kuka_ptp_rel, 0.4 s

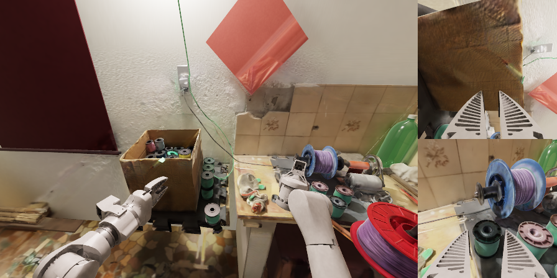R joints -69 4 1 -115 17 -49 -43, 492 -367 94, 74 -48 -48, -55 -84 -1, 73. L joints 109 18 -12 -134 -109 15 16, 366 198 182, 93 -31 -18, 14 -14 98, 31. Base. Camera -118 27 614, 89 0 -45, 0 -100 0

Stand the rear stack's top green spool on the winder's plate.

R: PTP_REL {A1 -0.22, A2 3.75, A3 -1.43, A4 -13.83, A5 0.52, A6 -13.61, A7 -6.10}
R: GRIP(73.9)
L: GRIP(31.6)
